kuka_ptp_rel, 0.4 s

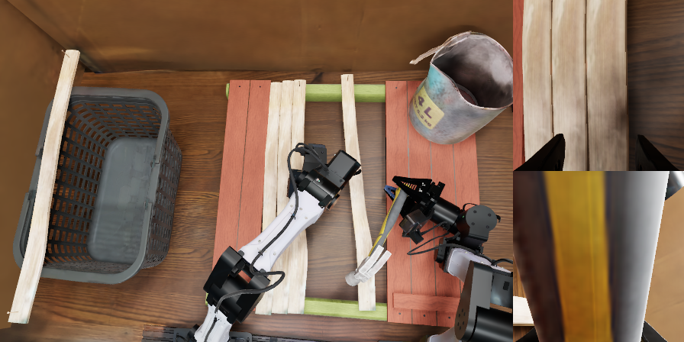R joints -14 109 34 73 -72 -62, 382 -177 169, 53 85 0, 43 -27 86, 35. L joints -37 125 102 -59 -28 -32, 410 36 96, 40 30 -87, 0 -95 -32, 44. Camera 156 7 1128, 26 13 -96, 4 -99 -13

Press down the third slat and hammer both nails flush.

R: PTP_REL {A1 1.33, A2 -0.09, A3 -0.22, A4 0.20, A5 0.31, A6 -0.80}
R: GRIP(0.0)
L: PTP_REL {A1 7.80, A2 11.49, A3 21.67, A4 -11.40, A5 15.69, A6 5.08}
L: GRIP(12.1)
